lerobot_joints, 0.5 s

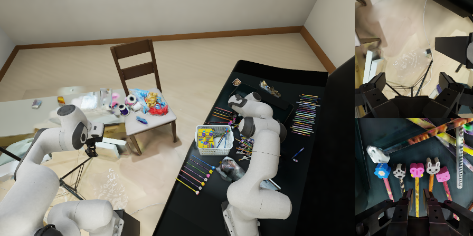R joints -20 68 7 -73 24 144 42, 728 -507 33, 19 30 -93, -84 55 0, 18. L joints 0 -40 0 -154 -1 113 46, 327 368 432, -2 -1 -100, -100 1 2, 85. Camera -155 -43 1369, 56 -2 -83, -7 -100 -3
{"right_j1.pos": -19.7, "right_j2.pos": 67.9, "right_j3.pos": 6.9, "right_j4.pos": -73.4, "right_j5.pos": 23.8, "right_j6.pos": 144.4, "right_j7.pos": 41.8, "right_grip.pos": 21, "left_j1.pos": -0.3, "left_j2.pos": -40.2, "left_j3.pos": 0.4, "left_j4.pos": -154.3, "left_j5.pos": -0.5, "left_j6.pos": 113.1, "left_j7.pos": 45.9, "left_grip.pos": 100}

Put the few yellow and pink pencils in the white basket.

{"right_j1.pos": -19.7, "right_j2.pos": 70.4, "right_j3.pos": 7.0, "right_j4.pos": -71.1, "right_j5.pos": 23.8, "right_j6.pos": 144.6, "right_j7.pos": 41.4, "right_grip.pos": 22, "left_j1.pos": -0.3, "left_j2.pos": -40.2, "left_j3.pos": 0.4, "left_j4.pos": -154.3, "left_j5.pos": -0.5, "left_j6.pos": 113.1, "left_j7.pos": 45.9, "left_grip.pos": 100}
